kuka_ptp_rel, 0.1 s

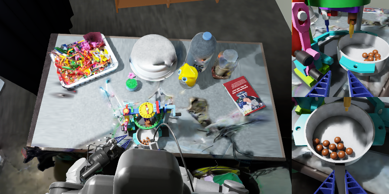R joints -19 -39 71 -116 19 60 -24, 287 -60 67, 64 27 -72, 40 -92 1, 16. L joints 3 27 -30 -76 -24 -30 55, 335 81 77, 69 -69 -21, -71 -71 0, 29. Camera 39 -12 1326, 40 0 -91, 5 -100 2

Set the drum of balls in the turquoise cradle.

R: PTP_REL {A1 -0.19, A2 1.28, A3 -0.31, A4 0.53, A5 -0.18, A6 1.27, A7 -0.06}
R: GRIP(0.0)
L: GRIP(30.1)
